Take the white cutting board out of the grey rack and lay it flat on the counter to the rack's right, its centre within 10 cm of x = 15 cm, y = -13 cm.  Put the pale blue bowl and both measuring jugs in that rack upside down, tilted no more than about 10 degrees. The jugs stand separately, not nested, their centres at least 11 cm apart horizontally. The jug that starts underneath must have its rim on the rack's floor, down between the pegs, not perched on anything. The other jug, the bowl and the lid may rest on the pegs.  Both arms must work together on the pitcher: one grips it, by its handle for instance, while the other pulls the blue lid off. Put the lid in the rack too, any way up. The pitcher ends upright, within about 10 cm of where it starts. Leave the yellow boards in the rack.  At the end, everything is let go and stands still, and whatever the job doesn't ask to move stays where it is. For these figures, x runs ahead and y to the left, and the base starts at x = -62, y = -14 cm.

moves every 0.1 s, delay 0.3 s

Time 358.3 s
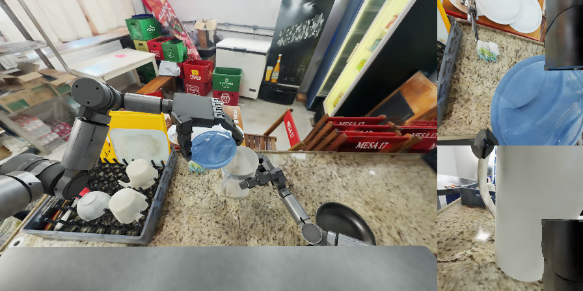C547 R530638339407532482490431428130e625615252 L486591342489599488566517574135e405578299 E500547

R510501506
R507502505
R505504503
R503505501
R501504500
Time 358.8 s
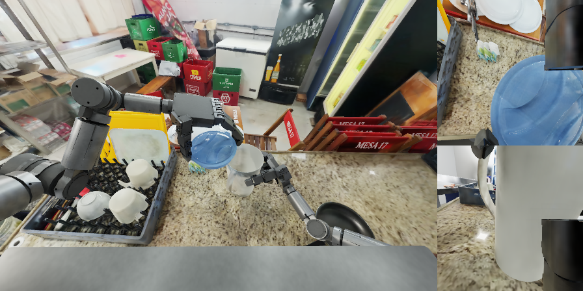C547 R535638343407531483490431428130e628613254 L486591342489599488566517574135e405578299 E500547

R500502500
R500501501500500500537
R500501500500500500537
R501500500500500501512
R502499500
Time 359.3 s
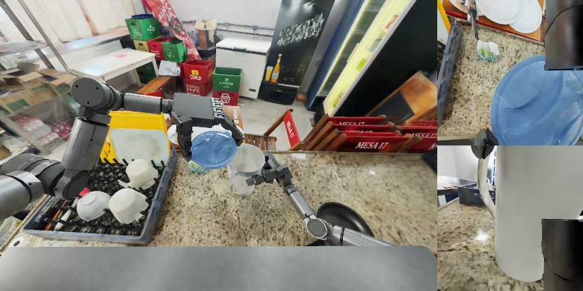C547 R536639343406531483491431428140e629613255 L486591342489599488566517574135e405578299 E500547

R506496499
R510493498
R515490497
R519489497
R523486496
